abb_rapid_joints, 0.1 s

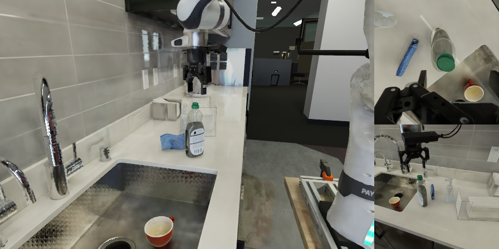R joints -6 6 -31 -114 4 119 -87, 465 -332 270, -2 0 -100, -75 67 2, 83. Camera 287 548 427, 23 -93 -30, -97 -24 0
MoveAbsJ [-5.6,5.9,-30.7,-113.9,3.7,119.1,-86.5], vmax, fine, tool0;
g_MoveTo 82.7;

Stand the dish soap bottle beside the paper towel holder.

MoveAbsJ [-6.4,8.1,-30.7,-112.4,5.6,120.4,-90.7], vmax, fine, tool0;
g_MoveTo 83.1;
